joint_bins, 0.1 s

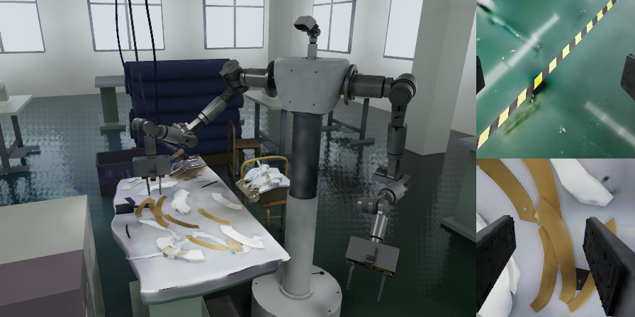R joints 134 -60 -89 -70 23 117 -54, 481 -562 147, -1 1 -100, 67 -75 -1, 45. L joints -79 -88 105 -100 15 46 -21, 538 419 25, 71 -1 -70, 0 -100 1, 94. Torso joints 408. Base. Head -50 50. Camera 1620 544 877, -82 -47 -34, -50 87 0

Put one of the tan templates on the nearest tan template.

119 134 131 128 133 121 119 122 128 128 128 128 128 128 128 255 128 128 128 128 128 128
